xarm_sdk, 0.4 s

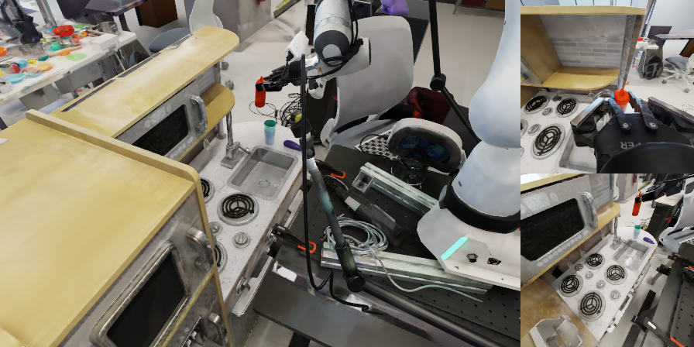R 621 -280 287, 90 13 -41, 15 -99 1, 36. Camera 186 539 769, 34 -64 -69, -88 -47 0
arm.set_servo_cartesian([621.0, -280.0, 286.7, 178.1, -66.0, 10.4])
arm.set_gripper_position(345)

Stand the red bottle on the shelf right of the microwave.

arm.set_servo_cartesian([614.9, -153.7, 343.0, 180.5, -65.7, 8.7])
arm.set_gripper_position(4)
